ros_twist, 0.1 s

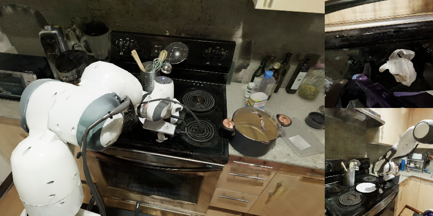R 503 -181 68, -1 0 -100, 16 99 0, 80. Camera -139 -258 877, 72 9 -69, 13 -99 1

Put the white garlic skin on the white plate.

twist: {linear: {x: -0.003, y: 0.002, z: 0.002}, angular: {x: 0.00, y: 0.00, z: 0.00}}
gripper: {position: 0.076}
